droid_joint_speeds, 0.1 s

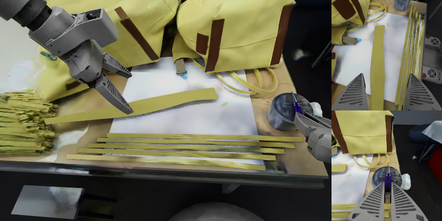R joints -69 3 -15 -141 7 -72 -22, 502 -139 89, 77 -1 -64, -1 -100 1, 14. L joints -35 74 93 -94 -26 29 -69, 529 319 153, 8 -33 -94, -97 -26 0, 119. Camera 244 131 512, 53 17 -83, 12 -98 -13

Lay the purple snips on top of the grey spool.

[-0.02, -0.02, 0.01, 0.05, 0.00, 0.07, 0.01, 1.00, 0.00, 0.00, 0.00, 0.00, 0.00, 0.00, 0.00, 0.00]
